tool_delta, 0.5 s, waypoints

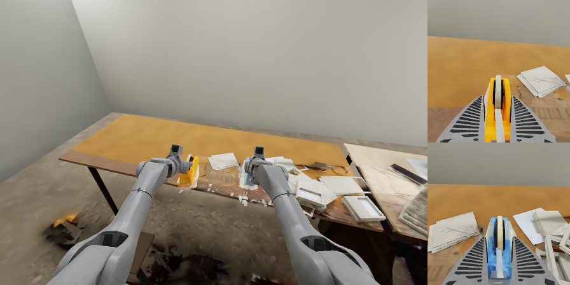R 223 647 695, 14 62 77, 98 0 -18, 53. L -144 647 704, 13 62 78, 99 -1 -17, 54. Base. Camera 758, 1 58 81, 100 -1 0

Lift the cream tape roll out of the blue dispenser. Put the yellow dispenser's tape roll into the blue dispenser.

R501500533500500500499 L501501533500500500501 B500500500
